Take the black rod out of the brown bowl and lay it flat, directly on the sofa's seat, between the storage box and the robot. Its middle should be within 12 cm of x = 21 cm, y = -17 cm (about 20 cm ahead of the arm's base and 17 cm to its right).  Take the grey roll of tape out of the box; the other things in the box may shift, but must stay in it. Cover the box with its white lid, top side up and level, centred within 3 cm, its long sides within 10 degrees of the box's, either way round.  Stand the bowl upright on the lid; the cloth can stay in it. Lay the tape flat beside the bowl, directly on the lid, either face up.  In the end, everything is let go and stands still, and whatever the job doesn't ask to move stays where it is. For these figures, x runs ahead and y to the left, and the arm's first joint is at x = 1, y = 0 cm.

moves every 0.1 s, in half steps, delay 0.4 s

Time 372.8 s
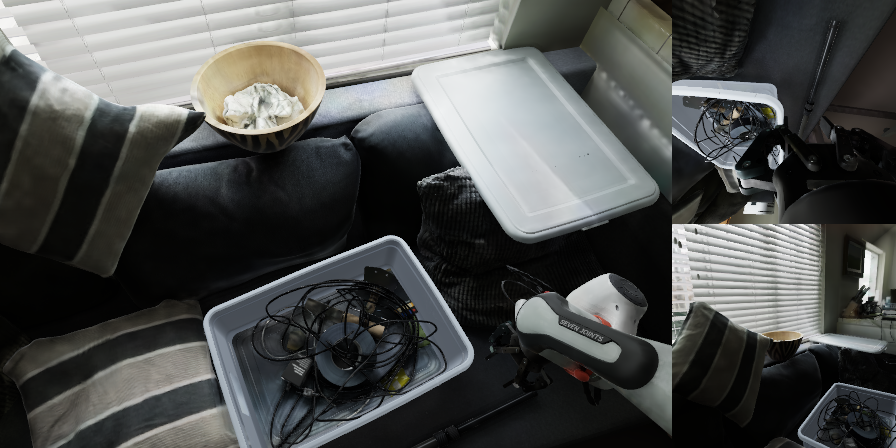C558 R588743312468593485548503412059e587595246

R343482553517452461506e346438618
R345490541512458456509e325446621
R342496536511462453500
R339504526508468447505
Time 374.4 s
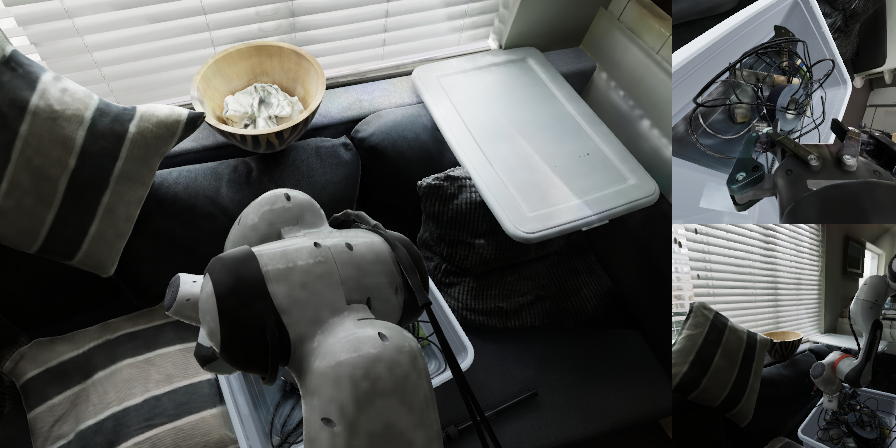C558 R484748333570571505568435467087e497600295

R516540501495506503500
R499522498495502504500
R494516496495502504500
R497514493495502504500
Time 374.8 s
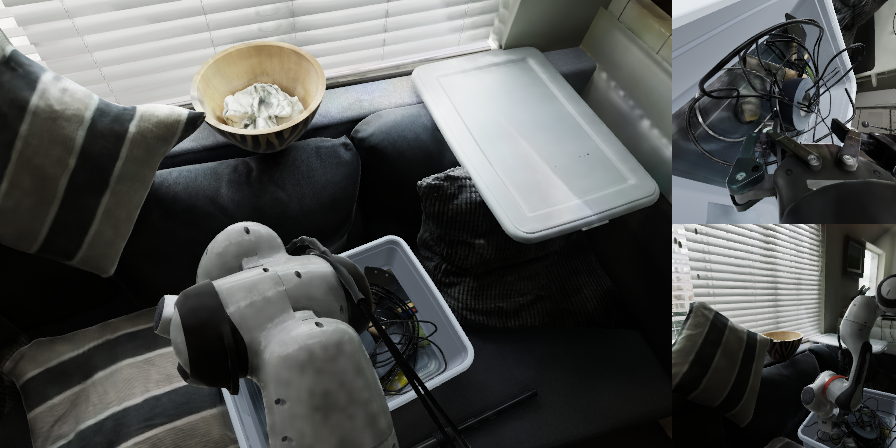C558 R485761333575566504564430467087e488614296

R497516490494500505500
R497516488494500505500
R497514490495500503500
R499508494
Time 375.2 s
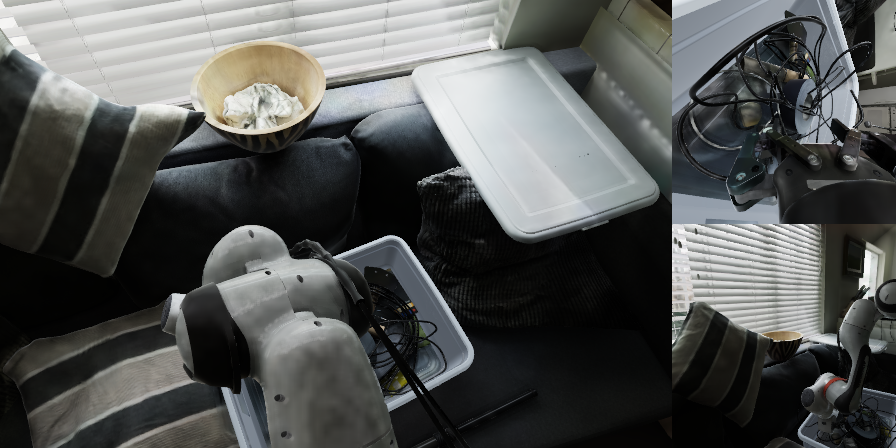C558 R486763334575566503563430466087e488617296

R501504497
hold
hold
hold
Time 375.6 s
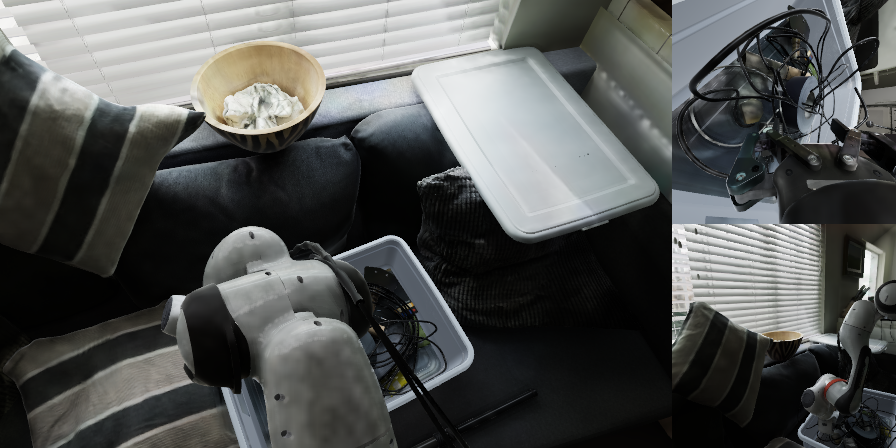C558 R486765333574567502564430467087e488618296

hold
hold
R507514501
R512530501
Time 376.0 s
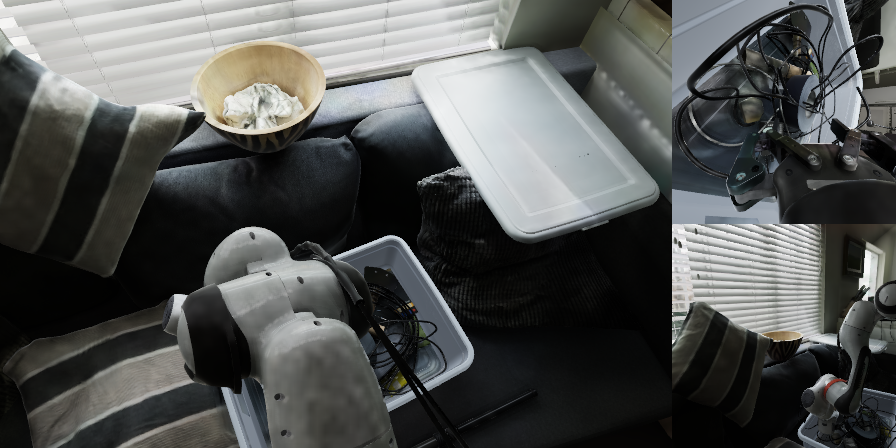C558 R486765333574567501564430467087e488618296

R525560501498498501500
R532586502
R540594505
R544592508
R545564512502494499500
R546540513502494499500
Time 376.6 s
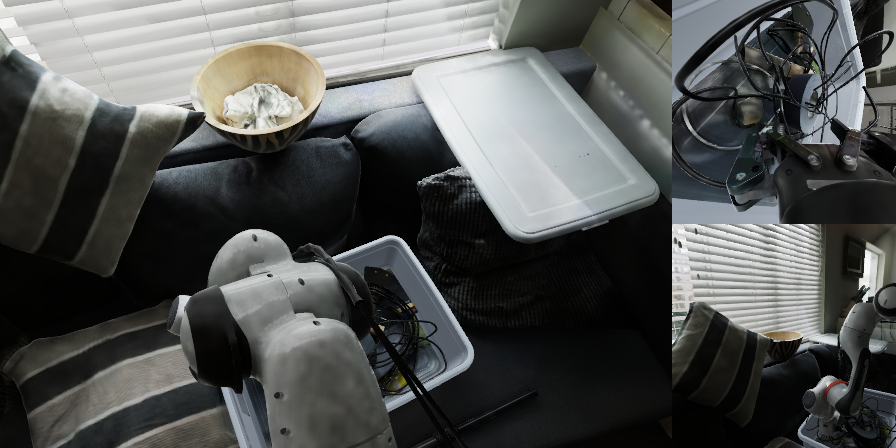C558 R489771332574568500564430468087e488622297

R500500500500500500500
R500500500
R489496496
R489496496
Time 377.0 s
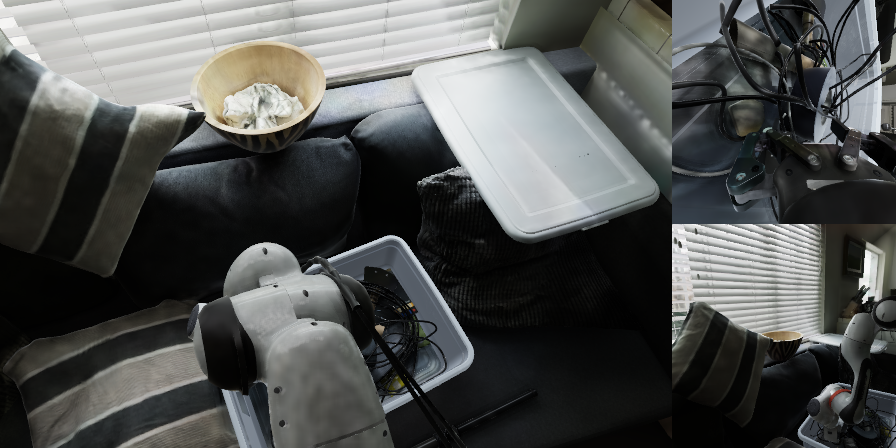C558 R494779332574567499563430468087e489629297

R492496497
R492496497
R492496497
R494496496
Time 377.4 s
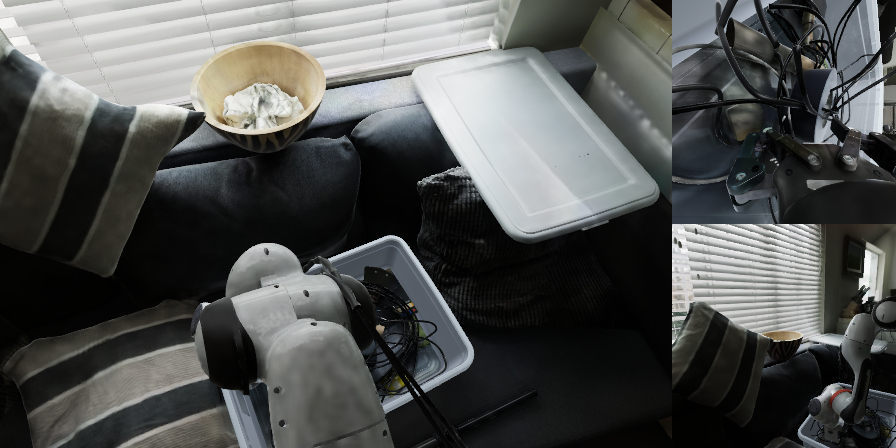C558 R495780332574567499564430468087e489630297

R496496497
R501496497
R504496498
R504496498
hold
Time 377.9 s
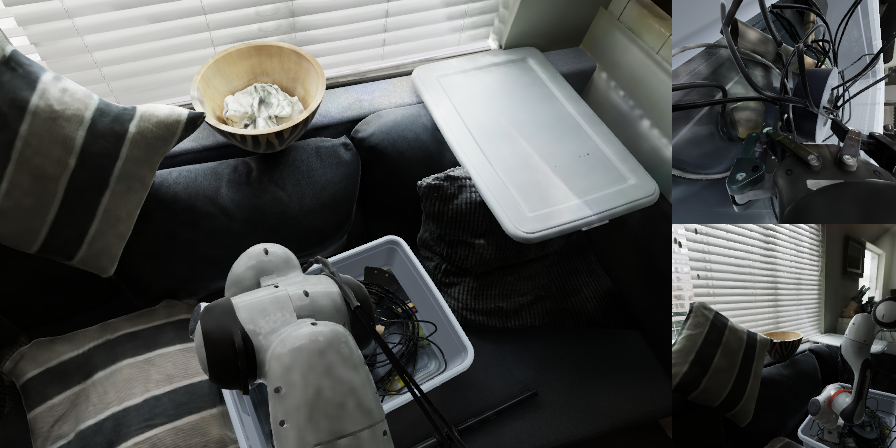C558 R494780332573568499564430468087e489629297

hold
hold
hold
R505500502
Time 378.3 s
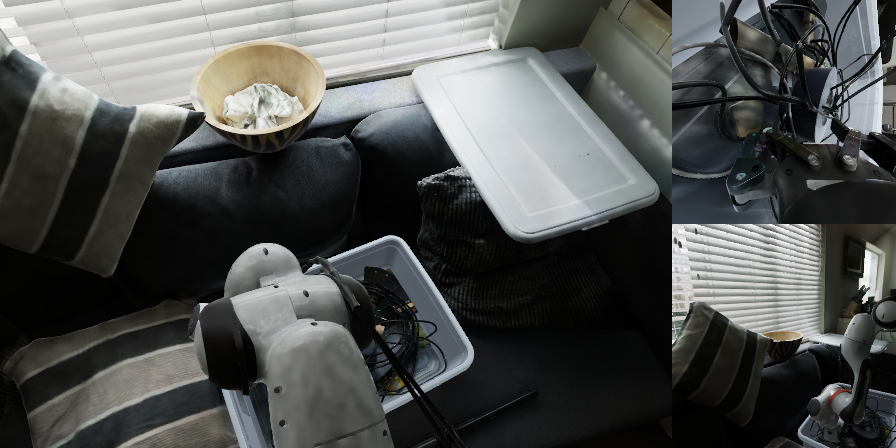C558 R494780332574567499563430468087e489629297

R509500505502498499500
R518502509
R528504513502494499500
R536508516502494499500
R541512516503494501500
R542516513
R541520511
R530520508500496504500
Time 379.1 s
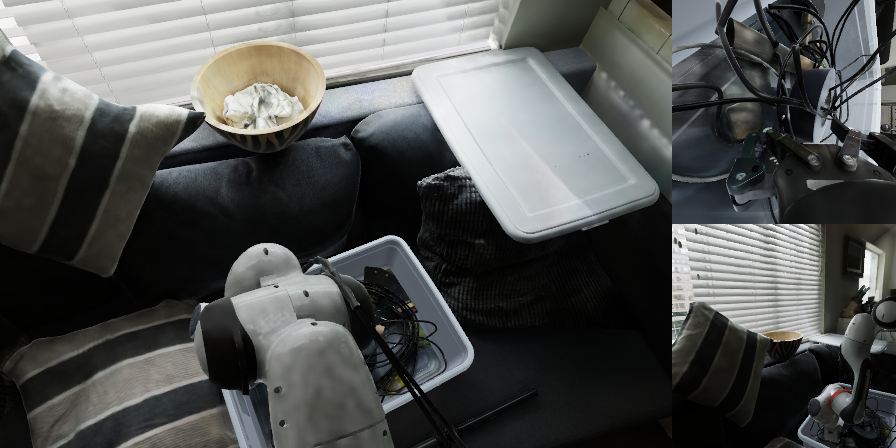C558 R496779333575566499563429468087e490630297

R520516504500496504500
R509514505500494504500
R504512505500494504500
R504512505500494504500
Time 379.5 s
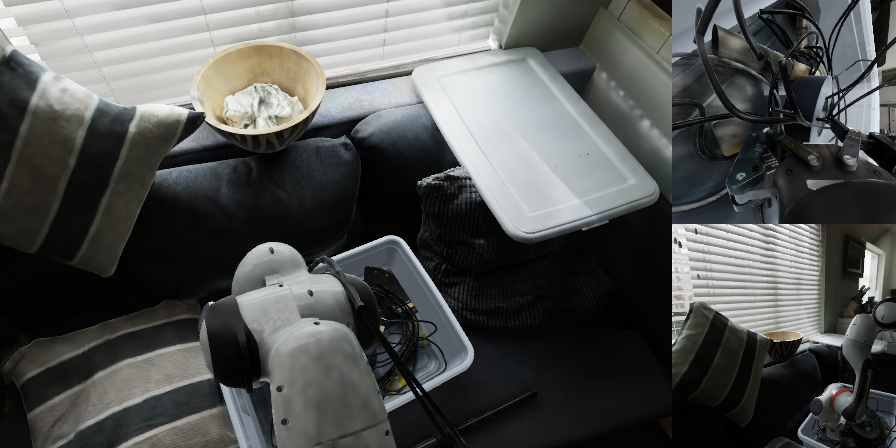C558 R502780334576565500562428468087e491630297

R504512505500494504500
R505510502500494504500
R504508500
R504504498
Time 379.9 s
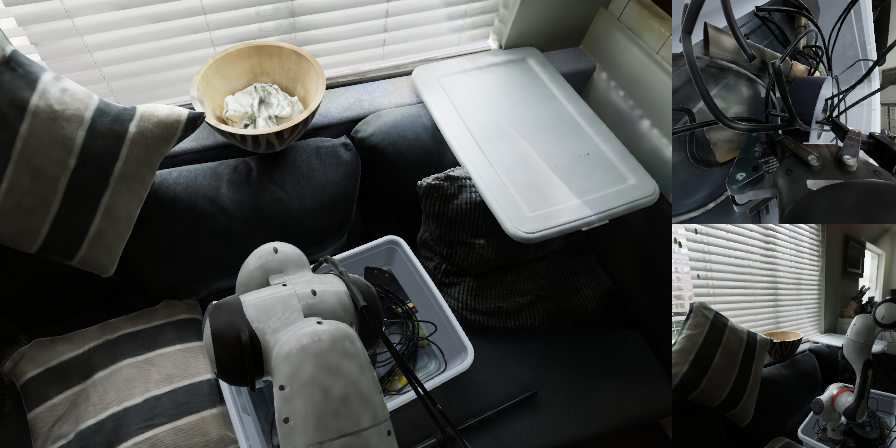C558 R502781334576565500562428468087e492630298

hold
hold
hold
hold
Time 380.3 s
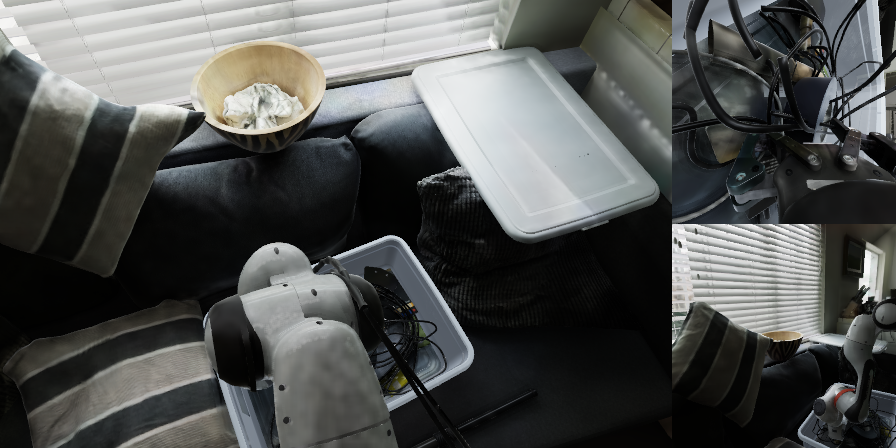C558 R503782335575567502564429470087e492630298

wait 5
R498496501500502500460
R498496501500502500460
R498496501500502500460
R500496500502502499460
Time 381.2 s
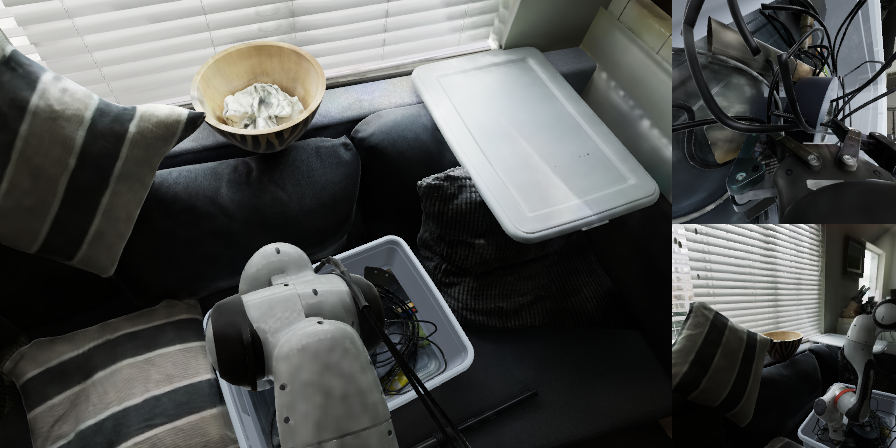C558 R503782335574567502564429470087e492630298

R500500500500502500460
R500502500500502500460
R499502498500502500460
hold
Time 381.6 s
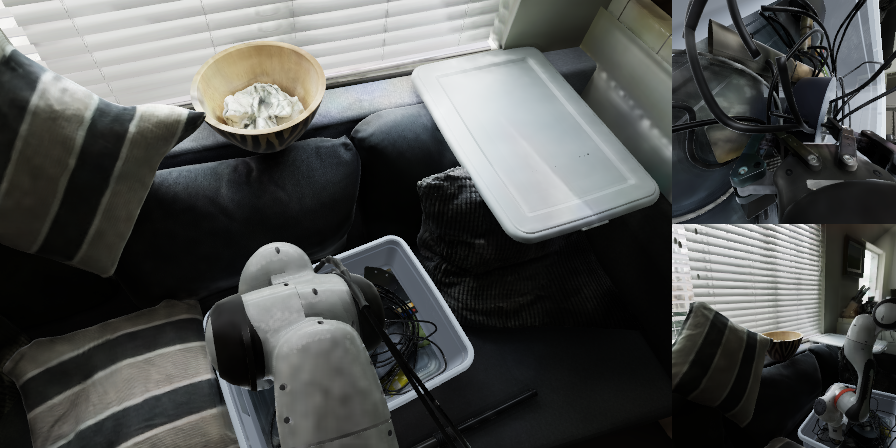C558 R503782335574567502564429470075e492630298

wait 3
R506478499
R515454499
R523426498
R531404494500500500460
R542380491500500500460
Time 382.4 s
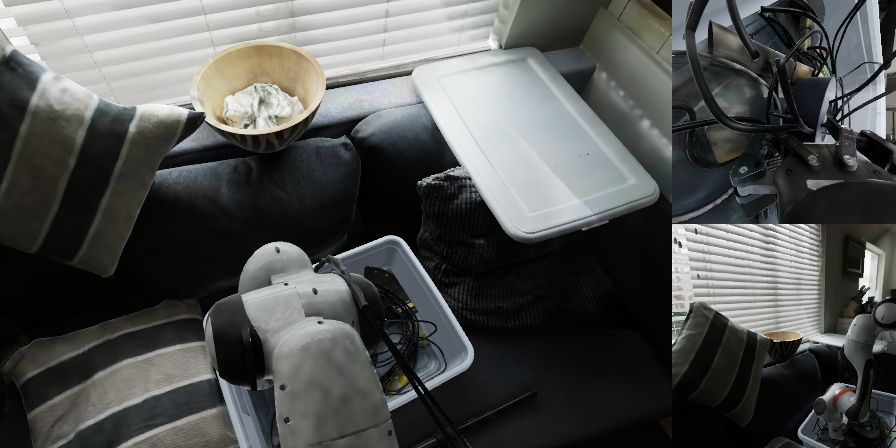C558 R503782335574567502564429469074e493629298

R549362486499500503460
R554344483496504515460
R555330485493508528460
R556314487490512540460
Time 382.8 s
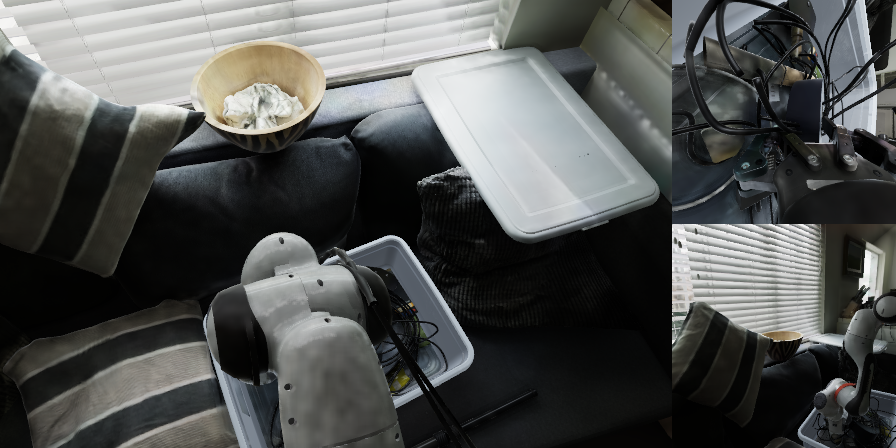C558 R505775336574567501564430468061e495623298

R560298487487516546460e622282417
R564288485487518551460
R562288481488516550490
R549320477491510542490
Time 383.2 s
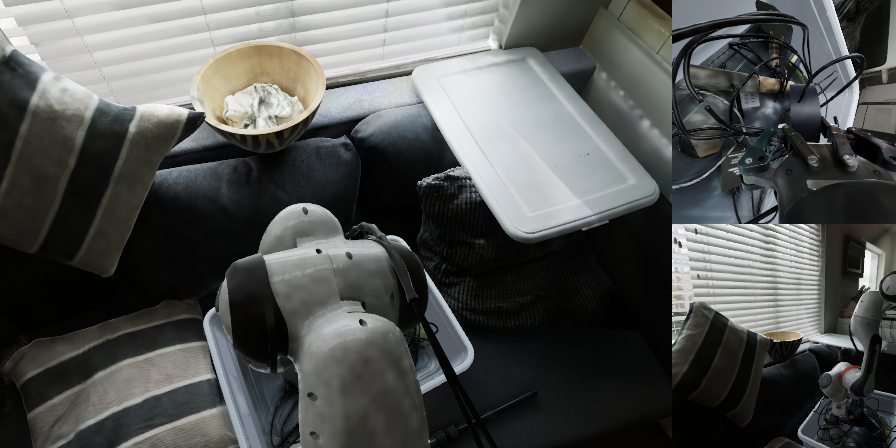C558 R511759337568574497568436466050e504604297

R534354475493506532490
R516406473495500518490
R500446476497496508490
R489470481498494501490
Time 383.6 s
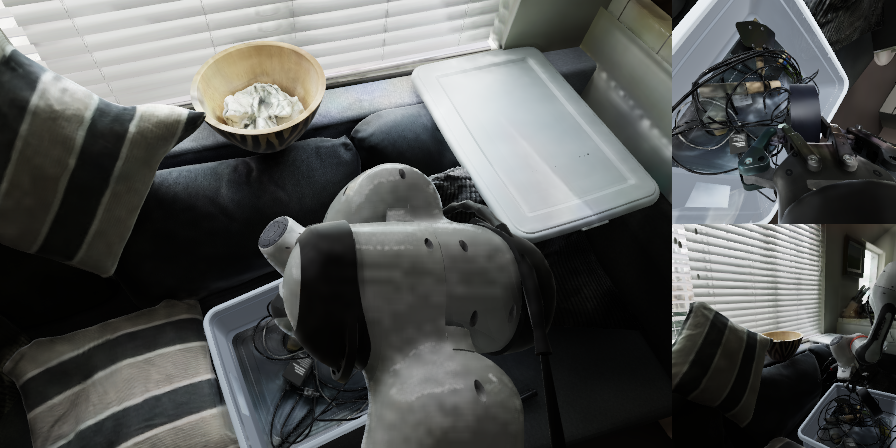C558 R519734339544589485579454459050e522581288

R487480486498494501490
R492480493
R496478497
R500478500
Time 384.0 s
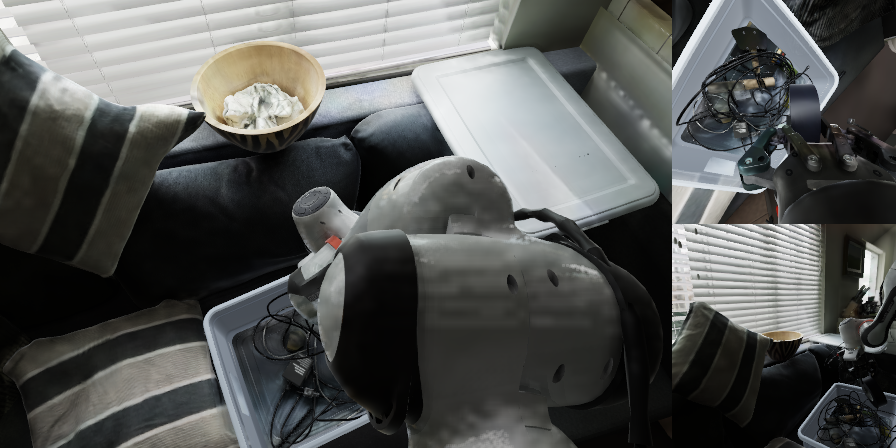C558 R524722337534592482582462457050e528569278

R502480499
R502486499
R501492497
hold
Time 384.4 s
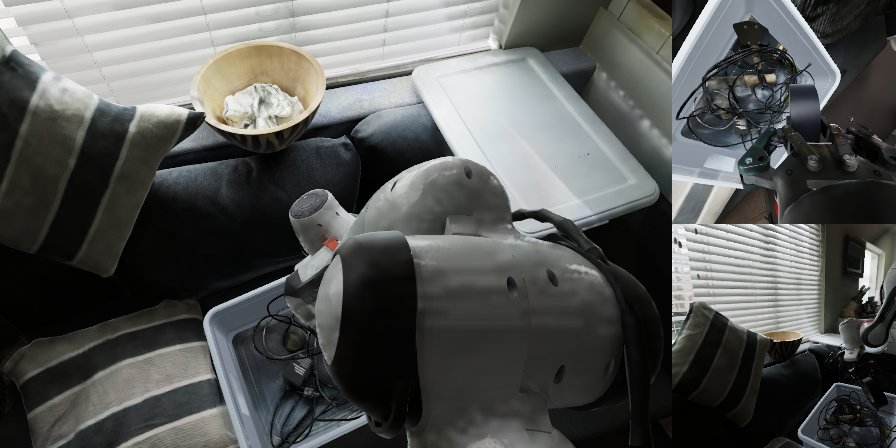C558 R522721335533593482582462458050e528568277

hold
R498504501
R501504502
R501504502
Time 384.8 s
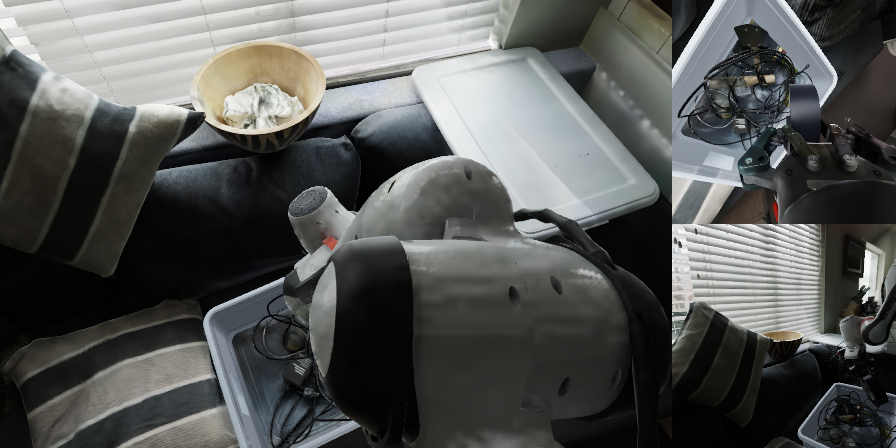C558 R523719335534593483583462459050e527567275

R502504504
R502504504
R502504504
R502504504
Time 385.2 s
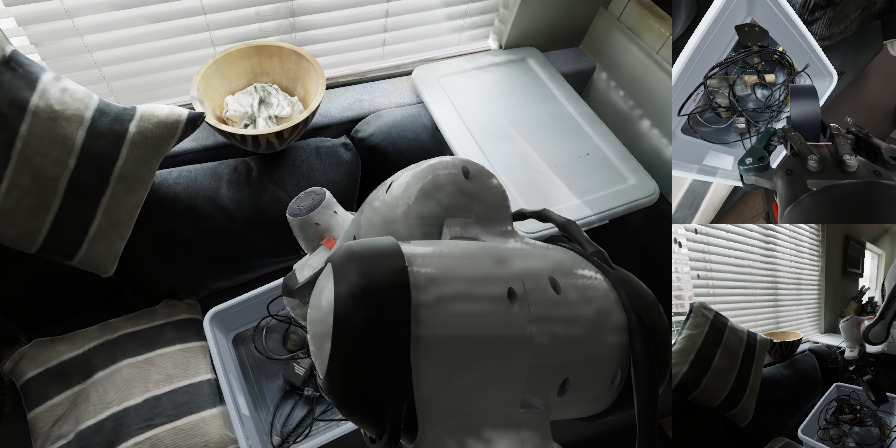C558 R522719335534592483583462459050e527566275

R502504504
R524500500503514501490
R547496495505526502490
R591488490513550505490
R625478489520568506490
R650468484526580508490
R659464475528586509490
R655460468528588509490
R647460465528588507490
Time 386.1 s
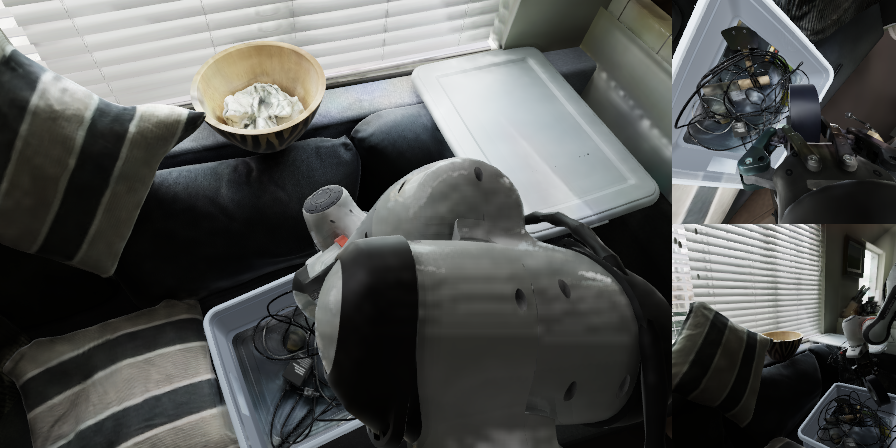C558 R531719334529593479574464443050e531566274

R644462467528588507490
R641462470528588507490
R642468472528588507490
R642474472527590505490
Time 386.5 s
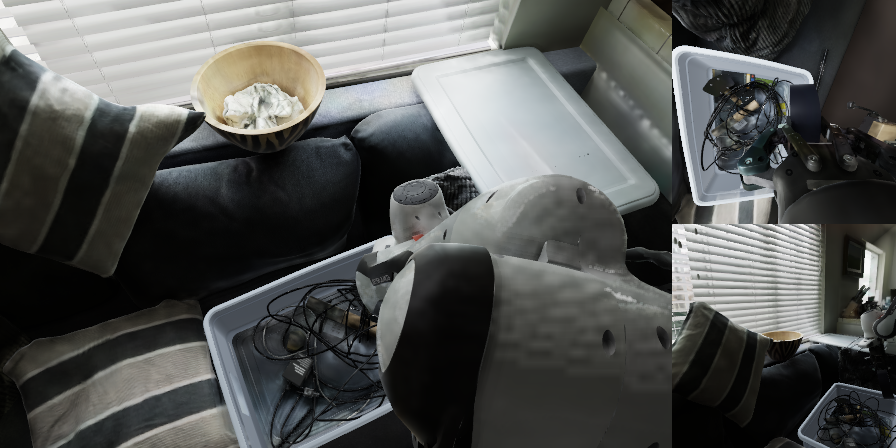C558 R557715332516597480544475414050e539563267

R643488474524590504490
R644498477521590501490
R646518481520590499490
R646538486517592499490
